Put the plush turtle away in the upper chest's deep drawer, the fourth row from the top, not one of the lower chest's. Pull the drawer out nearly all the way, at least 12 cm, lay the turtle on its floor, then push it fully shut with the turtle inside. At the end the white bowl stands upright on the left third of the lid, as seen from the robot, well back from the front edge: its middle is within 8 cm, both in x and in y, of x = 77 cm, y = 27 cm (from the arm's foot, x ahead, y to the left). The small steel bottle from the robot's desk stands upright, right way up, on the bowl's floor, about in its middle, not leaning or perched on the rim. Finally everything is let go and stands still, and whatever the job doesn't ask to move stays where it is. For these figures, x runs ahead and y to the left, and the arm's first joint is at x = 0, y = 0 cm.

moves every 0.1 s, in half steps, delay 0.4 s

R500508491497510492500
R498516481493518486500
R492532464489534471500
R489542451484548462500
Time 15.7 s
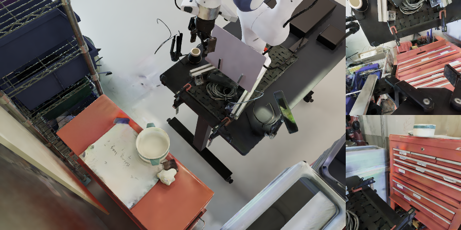C563 R524726437489598486547492412083e634659506

R487550441486554454494
R486550439487558452494
R484548438489560451489
R484550438491560452494
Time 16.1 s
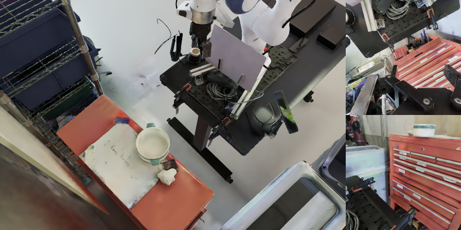C563 R524730432501598480526480405083e628654502

R484552438493558453489
R484552438494558451494
R482552439497558450487
R480552438497558448492
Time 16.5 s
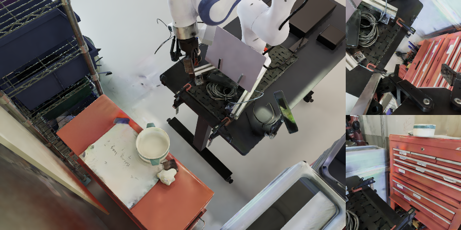C563 R522741419524591465473472408073e609643491

R478554437500558447487
R477556439500558447494
R476556438502556448488
R476556438502554448494
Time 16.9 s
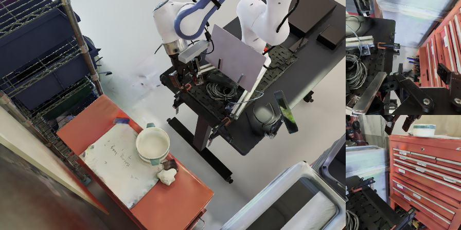C563 R518753407537578449427489432061e590639479

R476558438503554446487
R473560439502556444493
R473564439501554445488
R471564438501552445494
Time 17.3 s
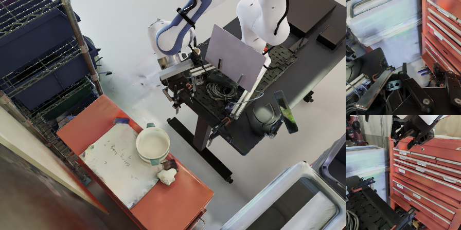C563 R514765394539563432408525470048e572642467

R471566438502552444500
R468566439500552443500
R468568439497554444500
R468570441497554444500
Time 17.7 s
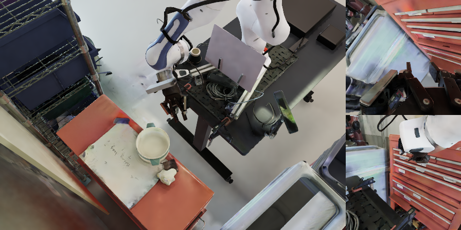C563 R508778382531549418423563508034e557649455

R469570444495550445500
R469568444494548447500
R472560452492542455500
R478550461493536462500
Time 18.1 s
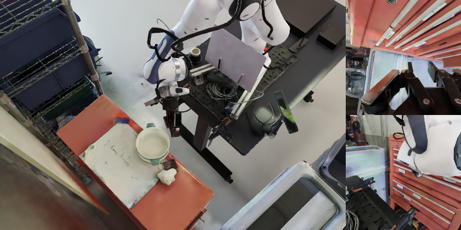C563 R502793370515538409466588532032e545660444

R483530475496524474500
R488522483497516483500
R493508490497508492500
R499506497
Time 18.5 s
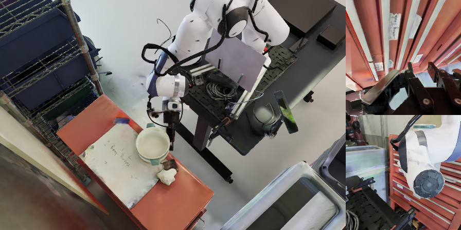C563 R496806360496532405512594531032e537672437

hold
hold
hold
hold
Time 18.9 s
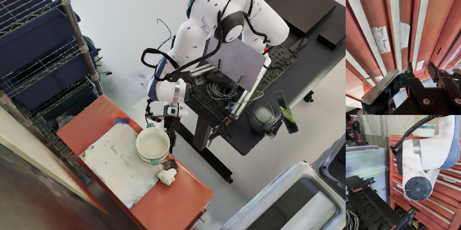C563 R495810357490531405525593527032e535676436

R501504483
R502506468
R499516445
R497522435
R494522440
R493520453
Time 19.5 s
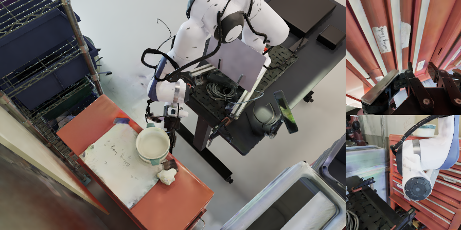C563 R495810355490530405525593527032e535677435

R492512470
R495510478
R499506488503500499468
R500502496503500499468
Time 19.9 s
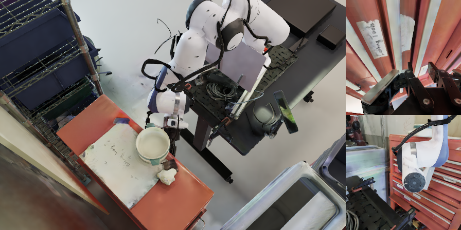C563 R494814343490530405525593527032e534682430

R500500500500500500471
R502500501500500500480
R509500509500500500484
R518500519500500500484
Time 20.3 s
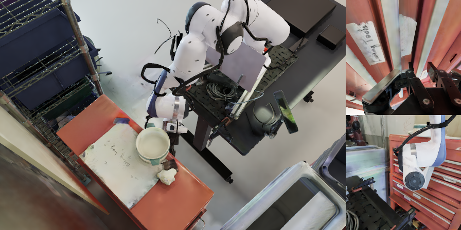C563 R494815339490531405525593527025e534684428

R534500536500500500484
R545500547
R555500558
R560498565
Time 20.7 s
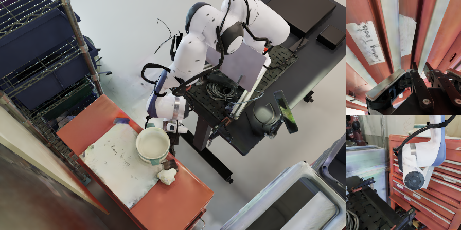C563 R494815340490531405525593528016e534684429

R565498569
R565498569
R556498561
R548498553
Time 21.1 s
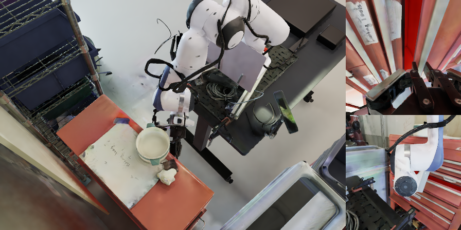C563 R503815349490531405525593527016e535680432

R533498537
R525498527
R512498512500500500520
R504498506500500500520
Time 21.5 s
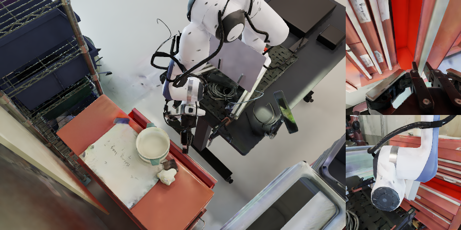C563 R515815362490531405525593527016e535676436

R501498503500500500519
R500498500500500500511
hold
hold
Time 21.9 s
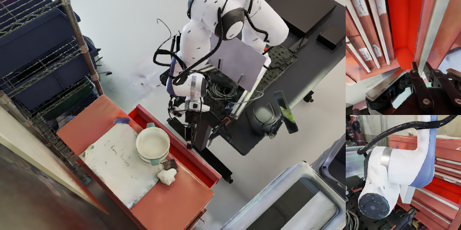C563 R519815366490531405525593527016e535675437

hold
R508494512500498500500
R518490524499494502500
R537464501498472514500
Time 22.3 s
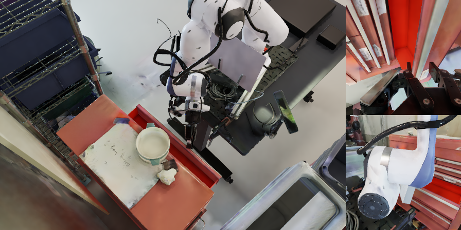C563 R519815366490531405525593527036e535674437

R549442470496454527500
R557430452496440533500
R564434457496436538500
R559440472495436540510
R552442478495438540510
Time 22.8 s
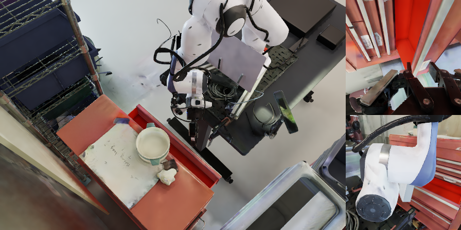C563 R525810367500529404513595528036e537671439

R549442480494438541515
R541446482494440541507
R531448486492440541513
R523446484492440542507
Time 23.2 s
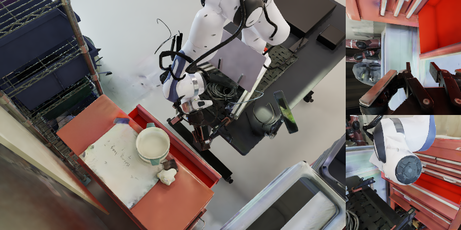C563 R538795358536530412472594521042e547662439

R511442481492440542512
R505440476493440545507
R487432466495440544512
R475428458495440544507
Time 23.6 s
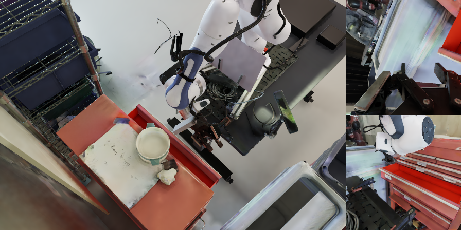C563 R547783354561541432440580494058e557654441

R456422447499444546512
R443420443503448547507
R426424440505452551506
R416432439506458549500
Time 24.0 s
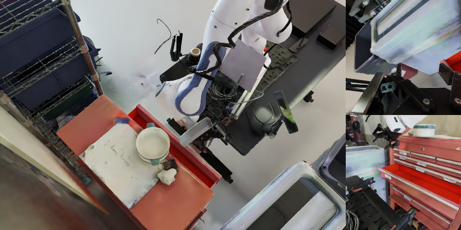C563 R547768348569560460427554458072e564650442

R403446442506464549500
R398450444507466552500
R395458445509470552500
R396466448510476551500
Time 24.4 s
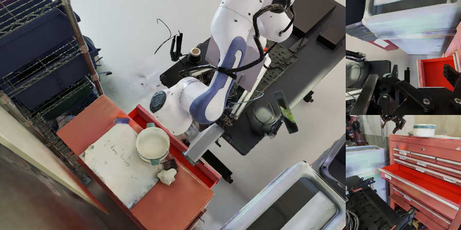C563 R534751335552584484434528430082e566652438

R407484458511482543500
R422492464512486536500
R445496475508492526500
R462496483505494518500
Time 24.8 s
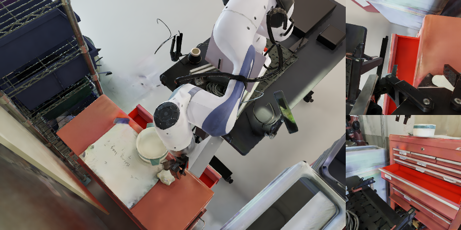C563 R513740324519598497446507416082e564658429

R480498495503498508500
R493500497
hold
hold
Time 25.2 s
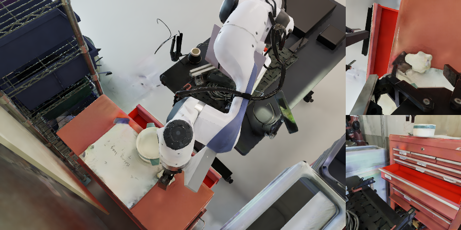C563 R499738317495600504453501412082e562666421

hold
R499502497500512500500
R499504497500522500500
R501522498500530500500
R498542499500536500500
R496560500500520500500
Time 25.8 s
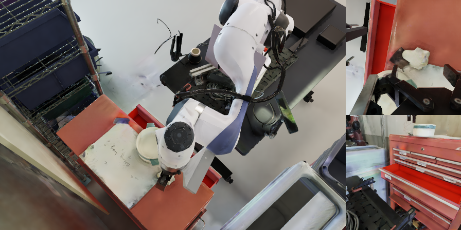C563 R497738317493600505451501413082e562667419

R495566502
R497554503
R497544503
R497528501
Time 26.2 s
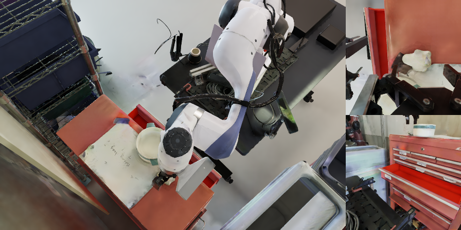C563 R497744317494600507434501425082e562669418

R500522500
R500510500500500500460
R500504500500500500460
R501500498500500500460
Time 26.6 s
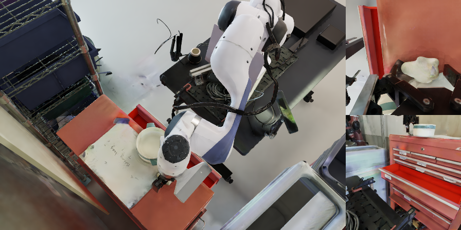C563 R496755318494600507433501425082e562670417

R501498498500500500460
R500500500500500500460
R500502500500500500460
R500490500497500501460
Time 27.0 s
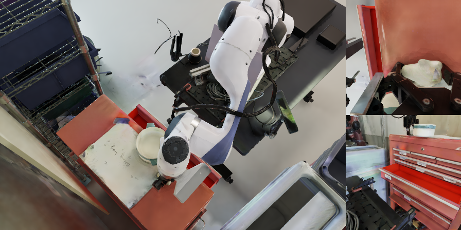C563 R496757318494600507433501425066e561671417

R500478500499500502460
R501452503
R501434503
R502440501
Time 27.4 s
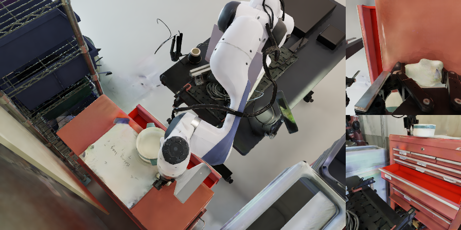C563 R496757318494600506433501425056e561671417

R501458503
R500484500
R500494500
hold
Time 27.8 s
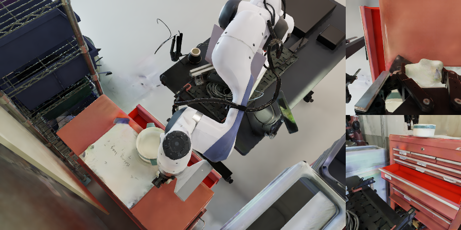C563 R496747317493600506433500425056e562669418

hold
hold
hold
hold
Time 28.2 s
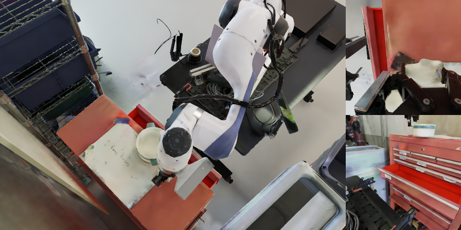C563 R496743318493600506433500425056e563668418

hold
R513498510503494499490
R526498521506486501490
R555496543510470502490
R577496557512458503490
R588512573513448506490
R583526578514442508490
R567564570513440515490
R552586559511438520490
